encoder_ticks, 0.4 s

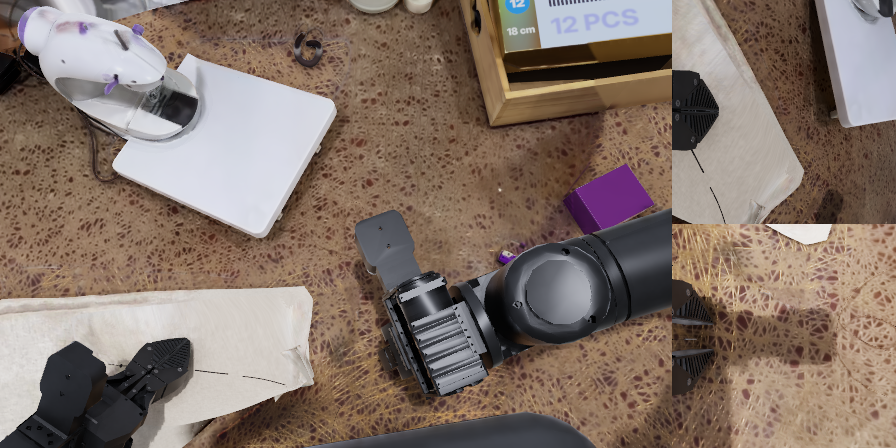R joints -65 -50 104 -140 -138 5 -80, 191 -101 13, 0 0 -100, 22 -97 0, 24. L joints 59 42 17 -155 21 46 -16, 235 179 20, 48 -43 -76, -67 -74 0, 0. Camera 146 0 763, 28 -5 -96, -16 -99 0
1306,1476,3227,451,481,2105,1133,24,2717,2523,2245,288,2288,2575,1865,0

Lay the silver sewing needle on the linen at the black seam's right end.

1303,1471,3224,443,475,2099,1127,0,2717,2523,2246,287,2289,2576,1865,0
